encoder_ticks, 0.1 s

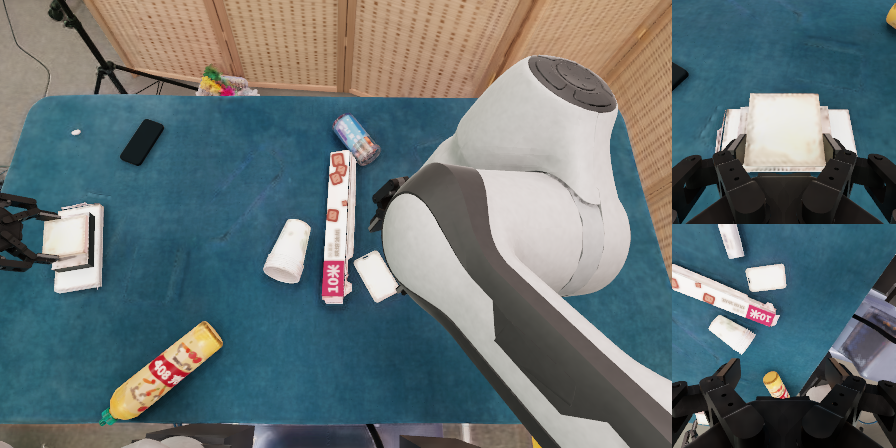R joints 24 -30 -6 -149 17 117 32, 331 -74 293, -13 28 -95, -91 -41 0, 85. L joints 36 29 14 -117 -41 114 108, 403 544 66, 15 -60 -79, -97 -24 0, 73. Camera 154 -5 853, 37 1 -93, 5 -100 1
2327,1711,1982,350,2241,3379,2409,85,2452,2377,2206,715,1582,3342,3272,73

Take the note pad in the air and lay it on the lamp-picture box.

2326,1711,1983,350,2241,3379,2409,85,2453,2383,2204,717,1580,3345,3275,33
